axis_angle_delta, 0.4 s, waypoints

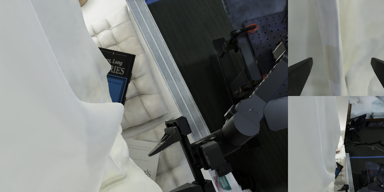R 553 306 466, 94 20 28, 14 -96 23, 85. Camera 596 323 1208, -6 -24 -97, -97 25 0

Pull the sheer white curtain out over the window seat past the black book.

position: -3.0 0.0 2.7; rotation: -0.42 0.33 0.84 0.1; gripper: 8.6
